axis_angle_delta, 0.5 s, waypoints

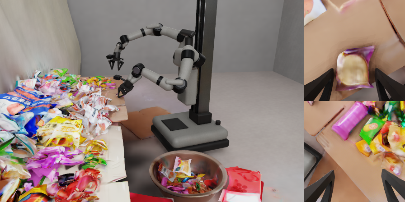R 461 -366 108, 19 17 -97, 65 -76 0, 67. L 517 58 21, 42 -39 -82, -65 -76 3, 58. Camera 901 1768 613, -31 -88 -34, -94 33 0

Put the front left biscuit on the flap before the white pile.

right position: 0.0 0.0 0.0; gripper: 6.7
left position: -0.8 1.1 1.8; rotation: 0.82 0.58 0.03 0.7; gripper: 5.7
